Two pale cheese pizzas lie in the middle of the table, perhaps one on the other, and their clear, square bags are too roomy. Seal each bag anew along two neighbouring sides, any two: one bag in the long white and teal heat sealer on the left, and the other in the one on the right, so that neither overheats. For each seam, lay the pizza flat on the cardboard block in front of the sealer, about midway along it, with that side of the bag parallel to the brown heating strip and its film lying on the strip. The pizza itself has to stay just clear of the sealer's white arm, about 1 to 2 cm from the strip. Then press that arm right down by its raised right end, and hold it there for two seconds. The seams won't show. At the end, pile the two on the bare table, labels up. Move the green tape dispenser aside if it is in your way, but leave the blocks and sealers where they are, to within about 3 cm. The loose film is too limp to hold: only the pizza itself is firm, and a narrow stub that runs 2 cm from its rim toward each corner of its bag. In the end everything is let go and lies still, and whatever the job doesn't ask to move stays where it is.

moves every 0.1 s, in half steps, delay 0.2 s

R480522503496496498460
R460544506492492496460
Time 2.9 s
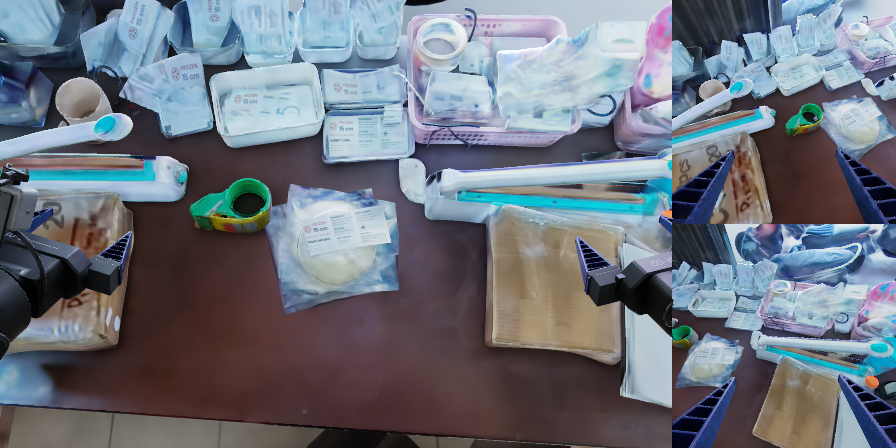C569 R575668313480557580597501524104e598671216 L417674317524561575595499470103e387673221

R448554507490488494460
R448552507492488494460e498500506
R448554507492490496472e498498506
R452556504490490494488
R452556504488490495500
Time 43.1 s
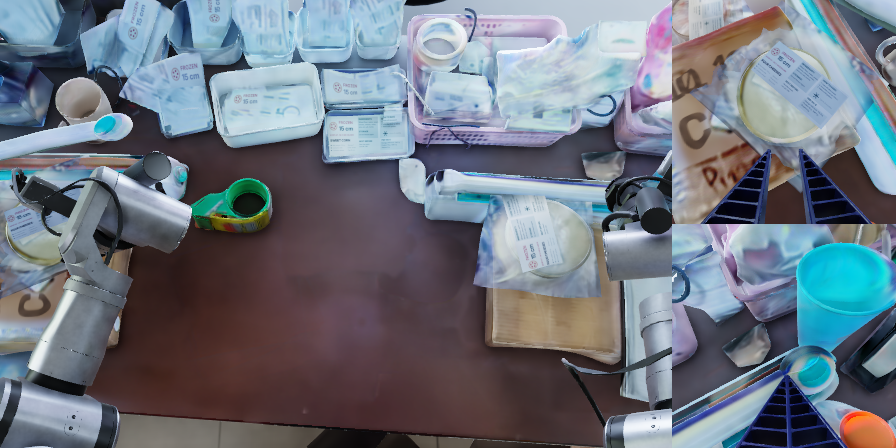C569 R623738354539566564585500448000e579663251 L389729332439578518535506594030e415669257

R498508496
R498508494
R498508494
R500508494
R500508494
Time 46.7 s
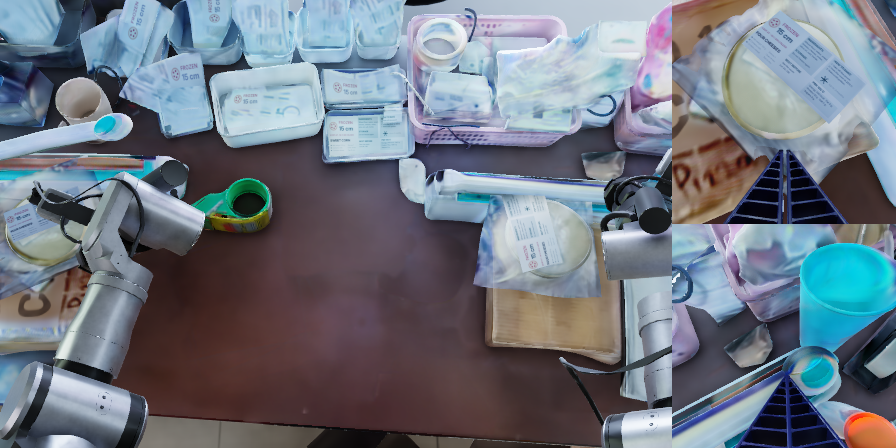C569 R622738354539566564586500448000e578663252 L390740332439578515530506595005e422668260

R502506494
R502506494 L494490500500514500496
R502506494 L492480498498528500496
R498476496 L492486496498528500496
R494446496 L500496500500524498496
R492420508 L498500500500522498496
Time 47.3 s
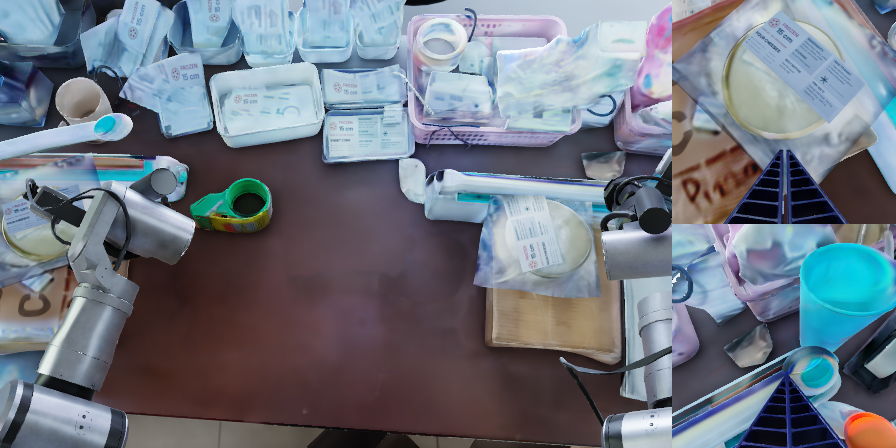C569 R622738353539567563585500448000e579663251 L388738332441578521541507591005e416671256

R493436518506498500500 L498500502500514500496
R489440515502500502500 L496498502500514500496
R484430509498504504500 L498498502498520500496
R481408519502504502500 L492500500498522500496
R485436517 L498500502500514498496
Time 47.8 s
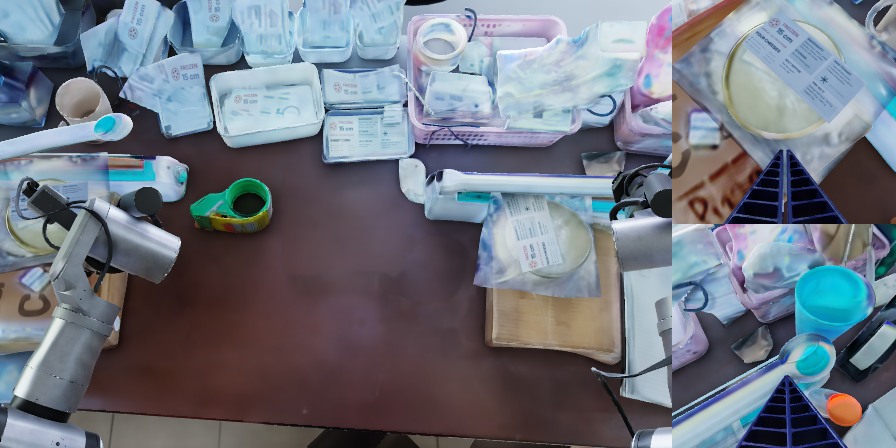C569 R620726351539570560584499446000e585662247 L387738332445578530556508582005e409673250

R483440511500502502500 L496498502500514500496
R478430501496506506500 L494498504500520498496
R472418509498506506500 L490498502500520498495
R467448488498506504500 L494498500500510500495
R462476464496508504500
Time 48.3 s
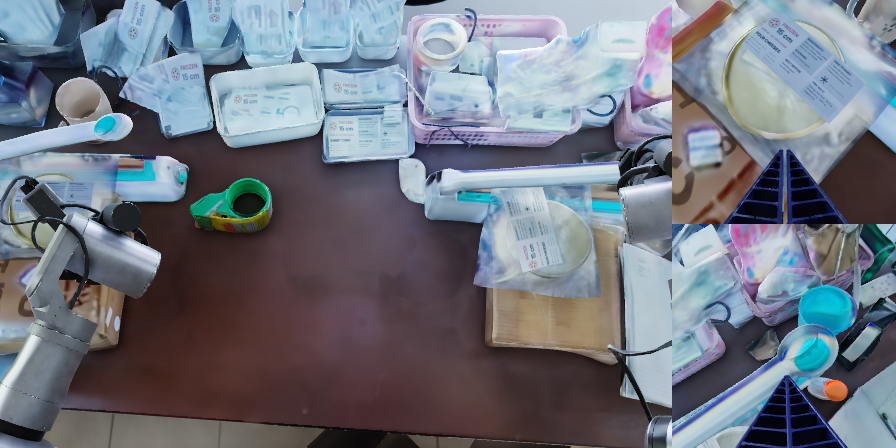C569 R615710351539574554581499442000e587658249 L385738332452579538570509571005e403673245

R458494458496506504530 L504500502
R454498464496506506530
R450506470496506506521
R443514477496506506500
R443518479496506504500
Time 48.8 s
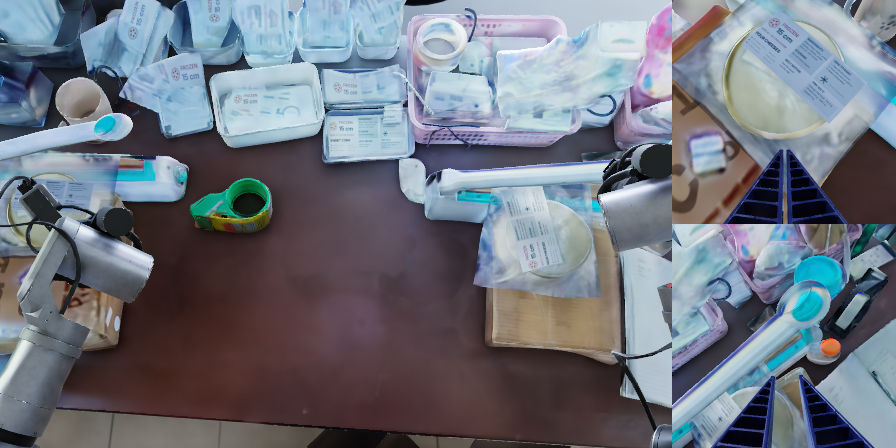C569 R605710341539579546577499436027e588659247 L385738332452579538571509570005e402673244

R443520481496506504500
R443520481496504504500
R443520481496504504500
R445520481496506504500
R445520481496506506500
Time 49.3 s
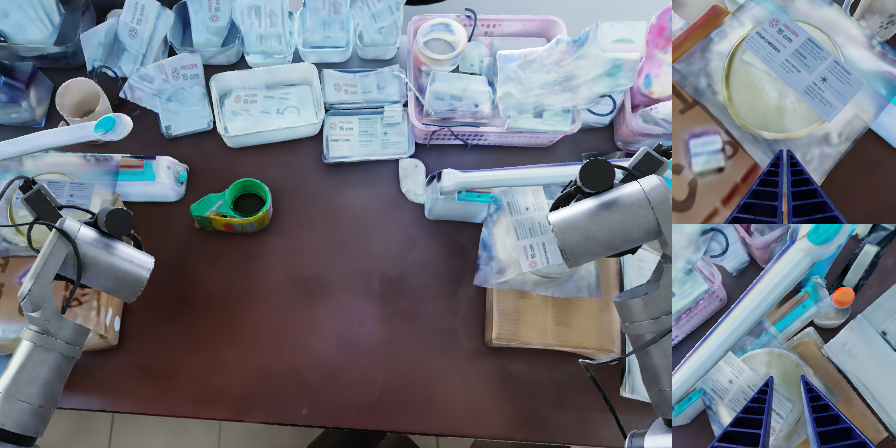C569 R591717333538584538572498431029e583664247 L385738332452579538571509570005e402673244

R445520479496506506500
R445520479496506504500
R447520483498504504500
R455514488498504504500
R466510492
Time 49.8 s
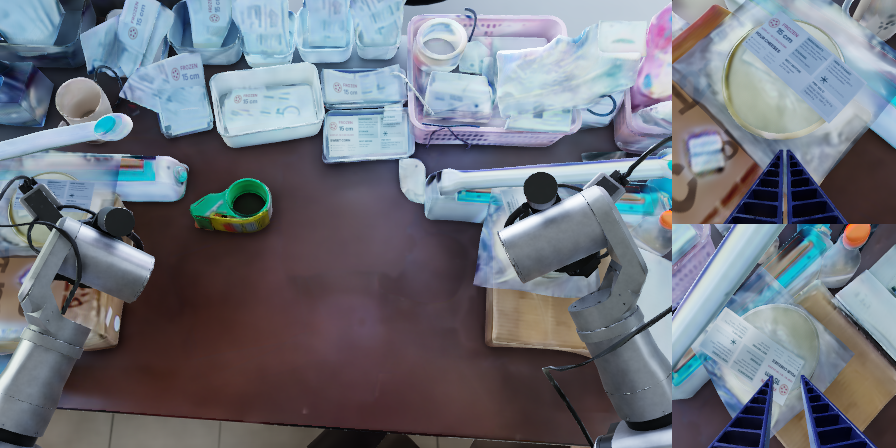C569 R577725325537588530568497426029e577669248 L385738332453579538571509570005e402673244

R482500501500502502500
R484500501
R484500501502502502500e504492506
R480502501e506490506
R488496505502500500500
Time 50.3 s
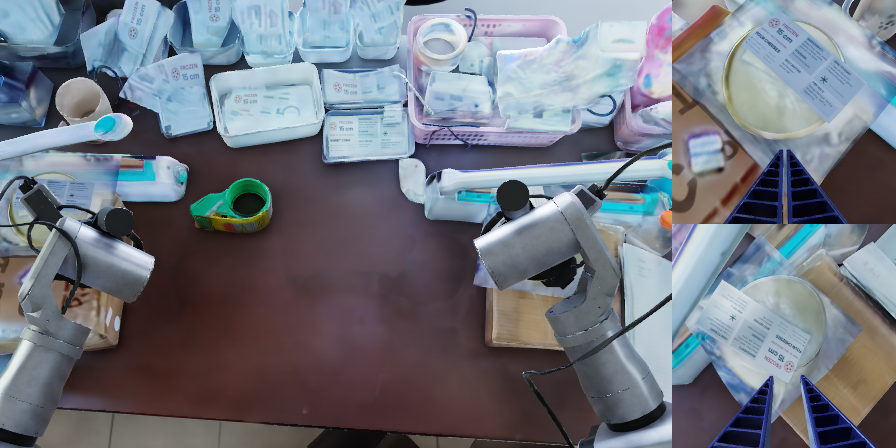C569 R571729321535590526565497424029e574671248 L385738332453579538571509570006e402673244

R488494507
R488494507
R488496505502502502500
R488496505
R490496504e508486508
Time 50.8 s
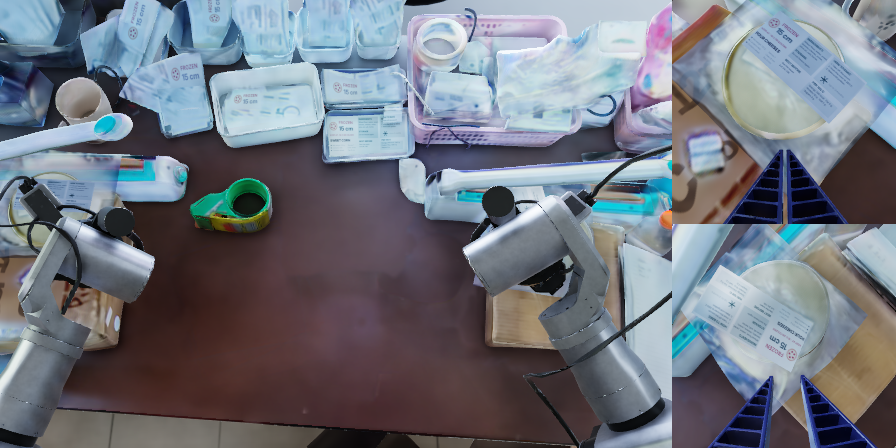C569 R568730320535590525565496424029e574670248 L385738332453579538571509570006e402673244

R494494506e512482509
R501490512
R499490512
R499490512
R499490512
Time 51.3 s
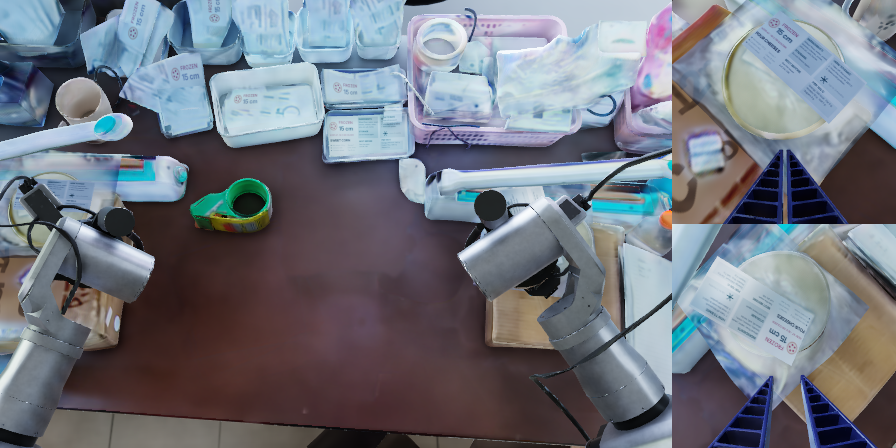C569 R566731319535591524564496423029e575669249 L385738332453579538571509570006e402673244

R499490512
R500494508
R500496504
hold
hold
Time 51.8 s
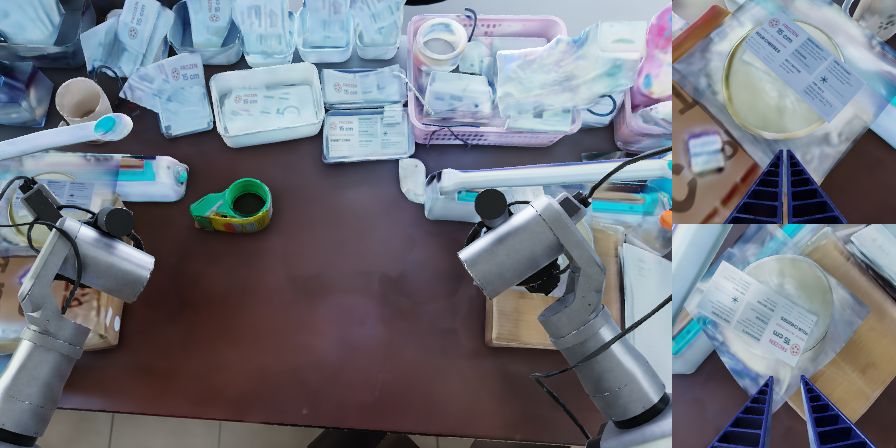C569 R566730320535590526564497424029e575668249 L385738332453579538571509570006e402673244

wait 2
R502526504 L500508500500504500495
R502550508 L500518498
R502560498 L498516494498502500525
R502552496 L498508496498500500525
R500530494496500500471 L498504498500500500519
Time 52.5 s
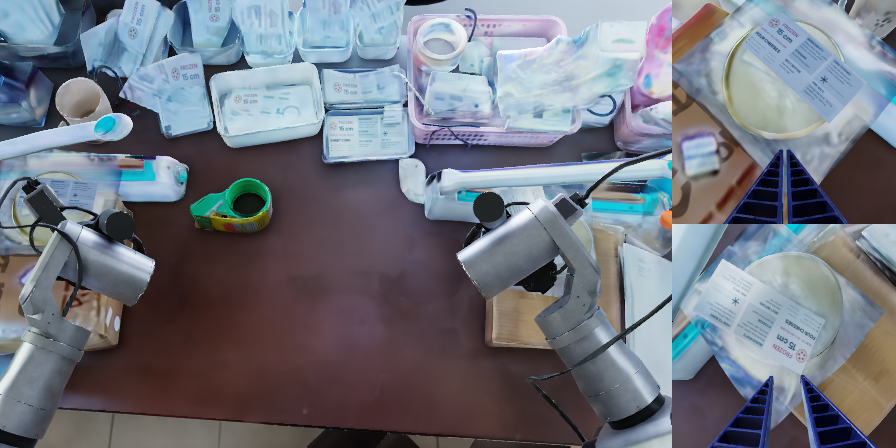C569 R566736322534590527564498423029e574669249 L385739332453579540572508569008e402674243

R498514494496500500471 L498504498
R498504498498500500484 L498504496
L498502496
L498502496
hold
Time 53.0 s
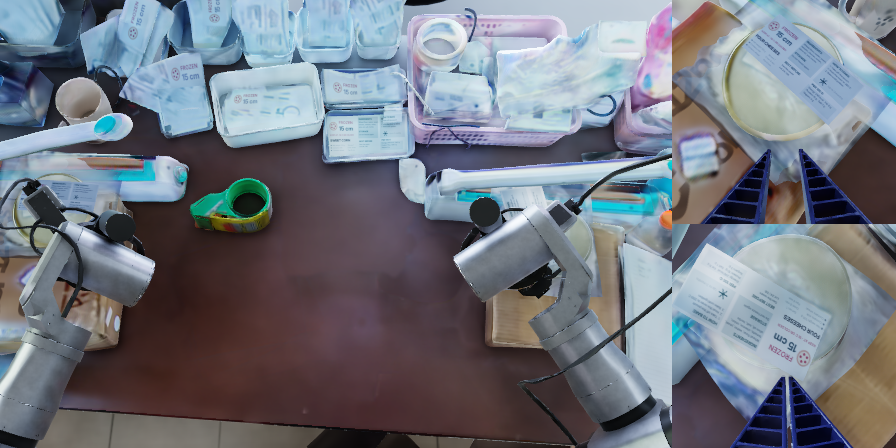C569 R567741321535590525564497423005e573671249 L385740332453579540573508568030e401674243

L500470498
L500440498
R497476486 L512418535504510500500
R497450474 L529414565504520498500
R501460488 L531422567506520498470
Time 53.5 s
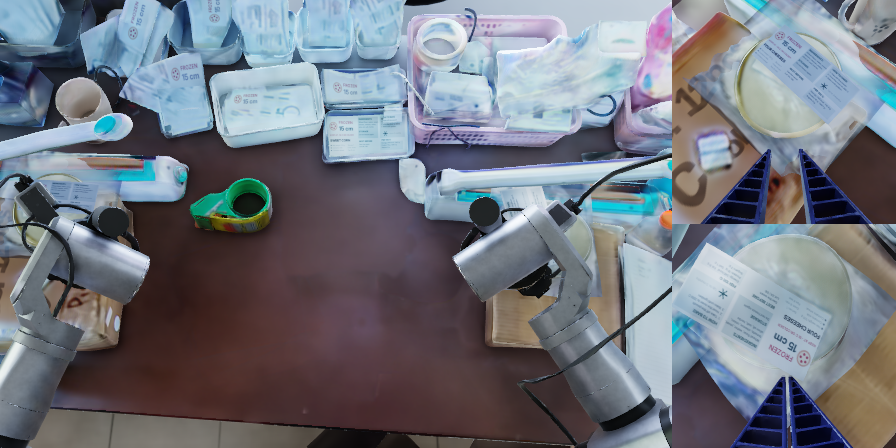C569 R566740321535591525564497423005e573670249 L386733332454579540573509568030e400672244

R500486500e518486503 L521434553506516498470
Re516484505 L520446545504514498483
R506494504 L512460533504508498500
R504494504 L514462533502508498500
R502496504 L516454539502512498500
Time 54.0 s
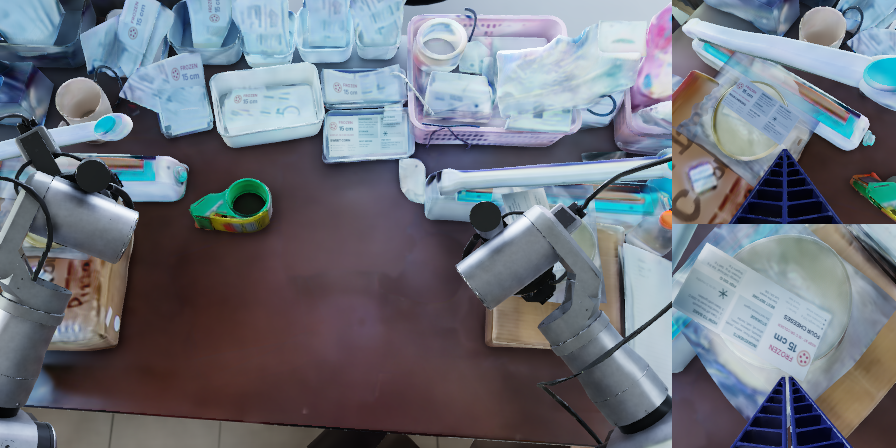C569 R566735318534591524564496423005e577668248 L393716346463579549583505556000e400665251

L520440549506514498500
L510460532504508500500
Re512486505 L512470539502510498500
Re514484505 L521470553502514498500
R504498502 L518476541504508498500
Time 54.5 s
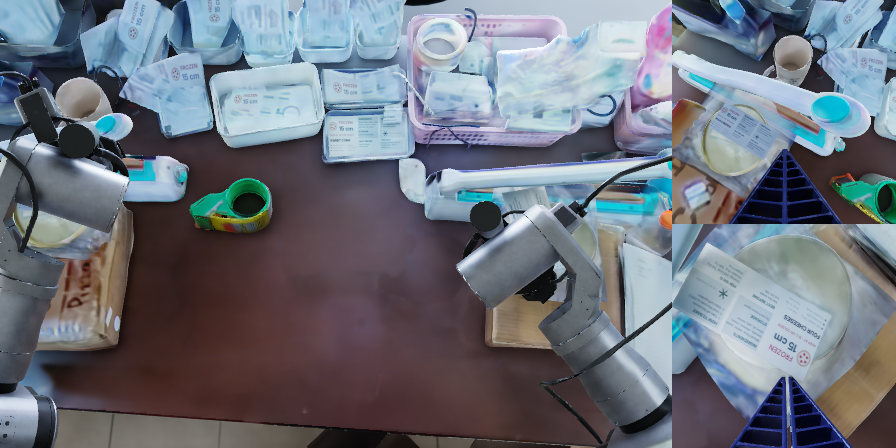C569 R566735318534591525564497423005e577668248 L397706355469578554588503547000e403659257

L518494541502508498500
L521504555502512498500
L528524543502506498500
L525552517
Re510484506 L524568503
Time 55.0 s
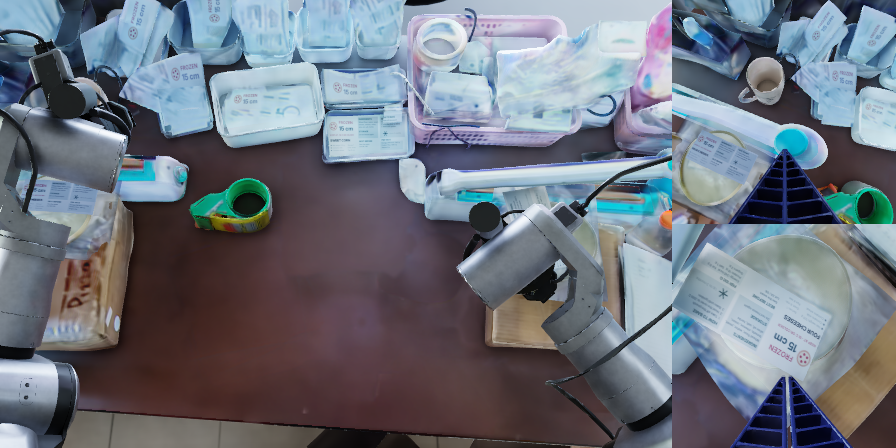C569 R566735318535590525564497423005e578666249 L402704367476577558592500538000e410654264

Re512484505 L522566501
R502498502 L516570497
L514574495
L510570496
L508560496
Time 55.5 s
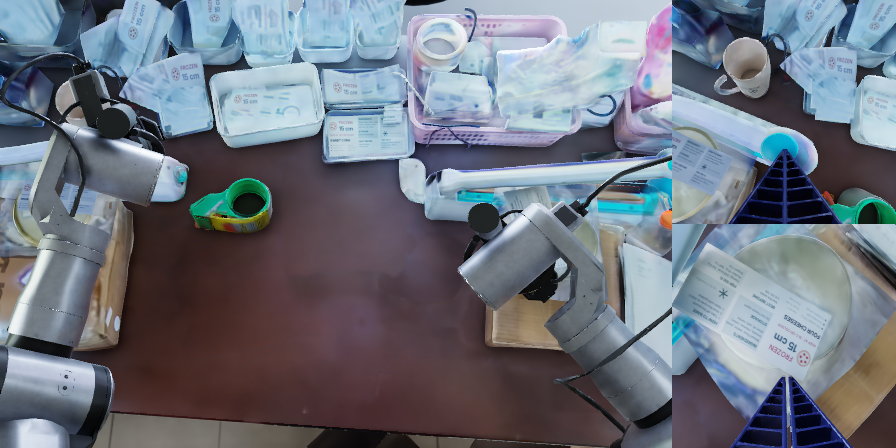C569 R566735318535590525564497423005e580664250 L408719369476577559592500539000e417658265

L504546498
Re510486504 L504534500
Re510484506 L502528500
R504498502 L502524500
L502520500
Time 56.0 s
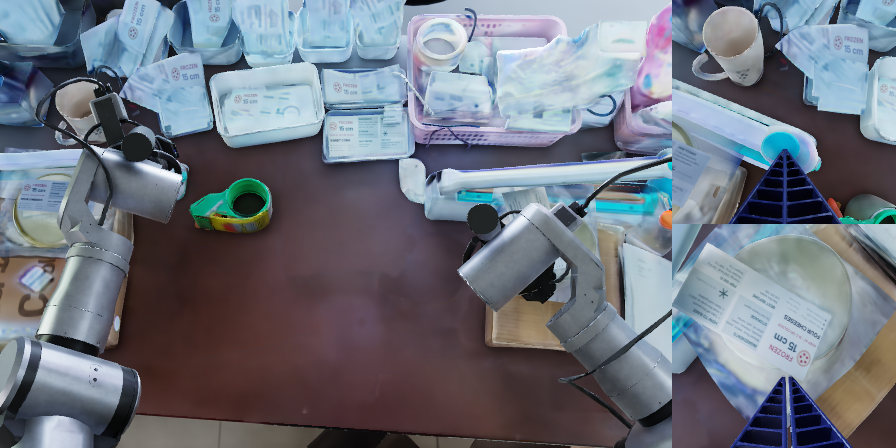C569 R566735318534591525564497423005e580663250 L410732369476578558592500539000e423659266

L502514500
L500512500
L500510498
L502510498
L502512498
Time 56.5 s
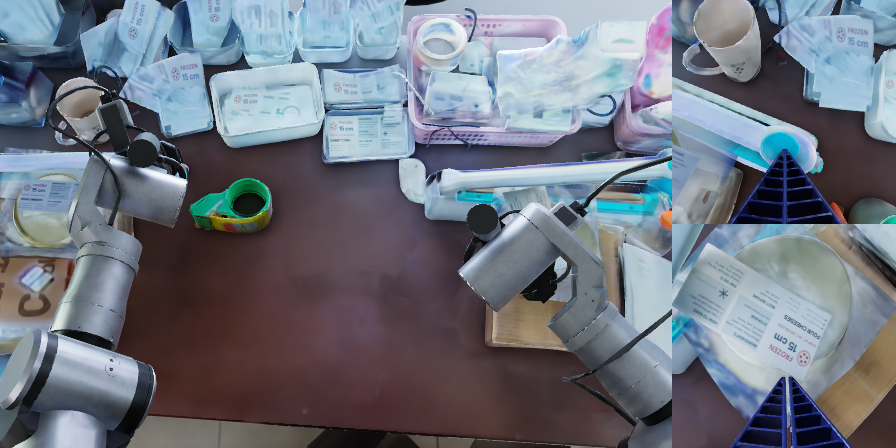C569 R566735318534590525564497423005e581662251 L410736369476578558592500539000e427658267

Re508486504 L500512498
Re508486504 L500508498
L500506494
L500506494e496508494
R498502496 L498506494
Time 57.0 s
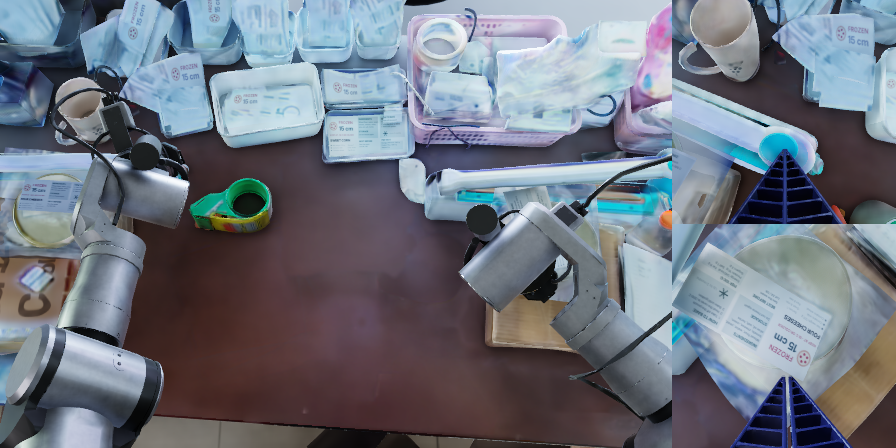C569 R566734318535590525564497423005e581661251 L410737369476577559592500539000e429657268

L500506494
L500506494
L498506496
L498506496
L498506496
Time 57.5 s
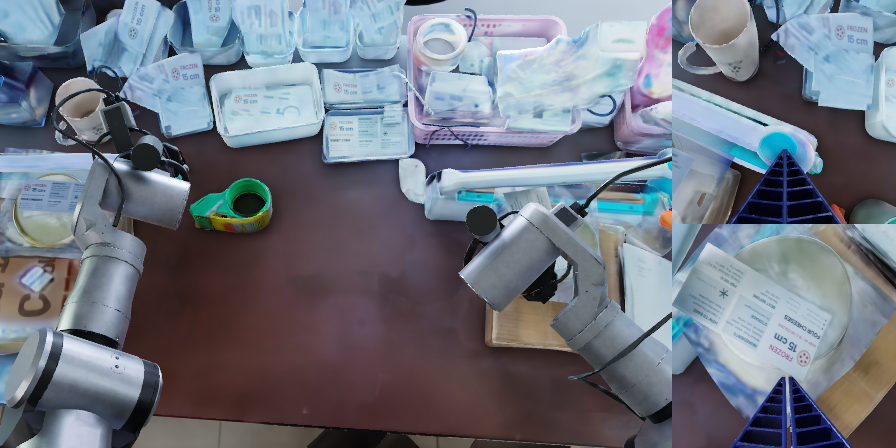C569 R566735318535590525564497423005e581661251 L411737369476577559592500538000e428658268

L500506494
L500506494e494508496
L498506496
L498506496
L500506494e496506496
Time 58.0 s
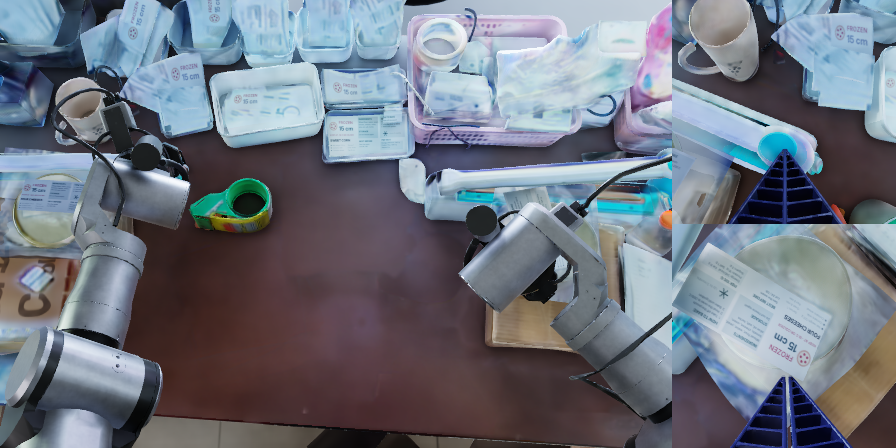C569 R566735318535590525564497423005e582661251 L410737369476577559592500538000e429658268

L500506494e494510494
L500506494
L498506494
L498506494
L498506494
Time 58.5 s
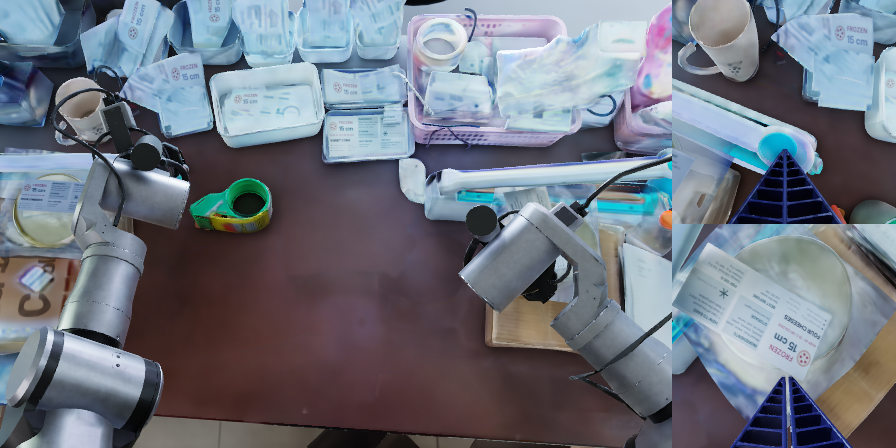C569 R566735318535590525564497423005e582661251 L411737369476577559592500538000e429658268

L498506494
L498506494
L498506494
L498506494
L498506496
L498506494
L500506494e494508496
L500506494
L498506494
L498506494
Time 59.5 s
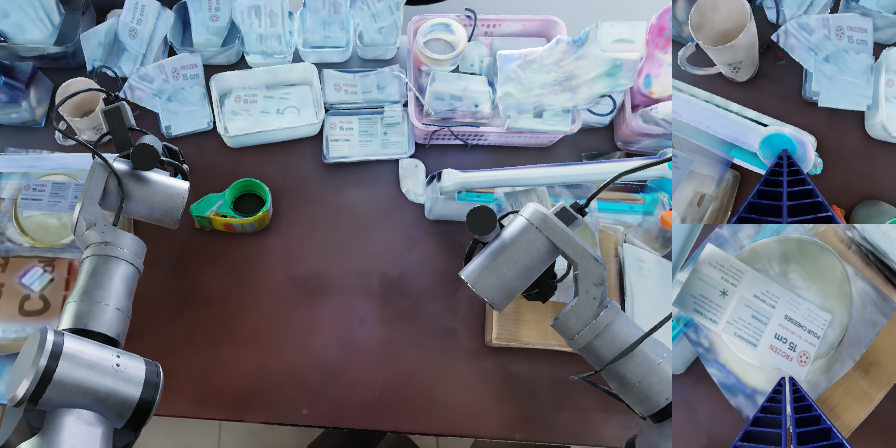C569 R566735318535590525564497423005e581661251 L410737369476577559592500538000e429658268

R474500491500492500496 L500506494
R447500483500484500496 L500506494
R431502477500480502496 L496482496
R433502475500482502496 L492456496
R435502477500482500496 L490436504
R433502477500480500496 L496428510
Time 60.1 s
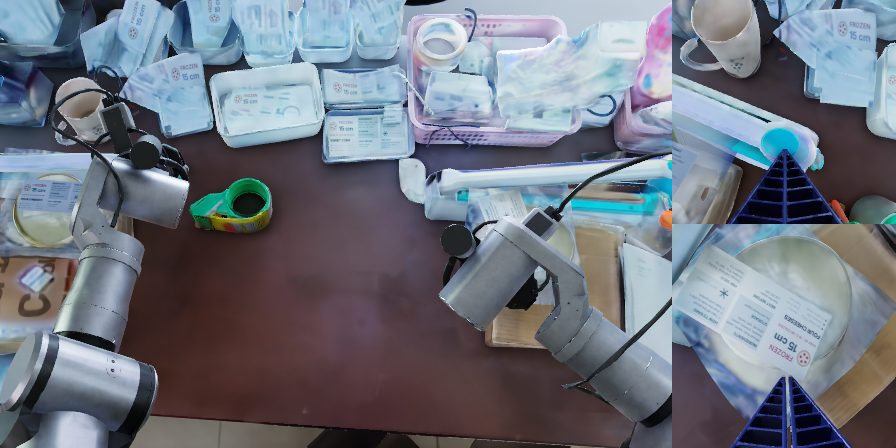C569 R556734315531590529572498430005e580662251 L410736367475578557592501539000e426659267

R433502477500480500496 L492432508
R433500479500480502496e483496513 L488432509502498500500
R433500479500480502496e483492515 L484432507500496500500
R435498481500480500496 L486430509500496500500
R433500479500480500496 L482430509500494500500
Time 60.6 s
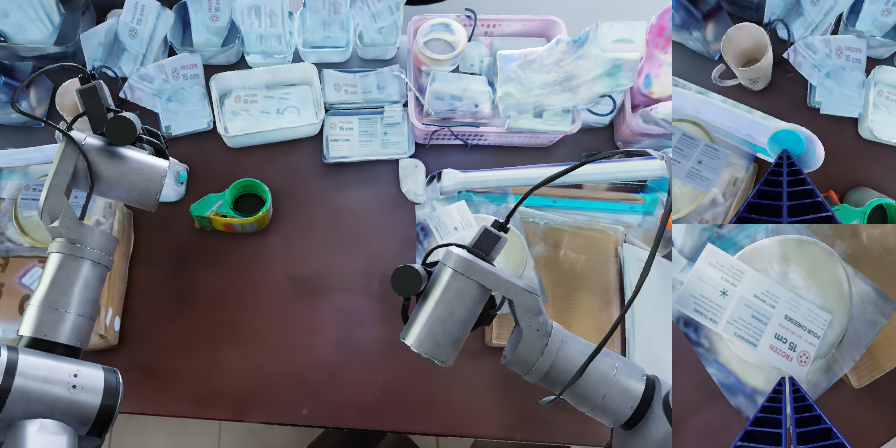C569 R540735310525591534582498443005e576664253 L407721367475579556592501540000e418658265

R433500479500480500496 L482432507500494500500
R433502479500480500496 L480440499500494498500
R433504481500480500496 L480450493498494498500
R435510481500480500496e469496516 L481466485498494500500
R435516483500480500496e467496514 L483478479500494500500
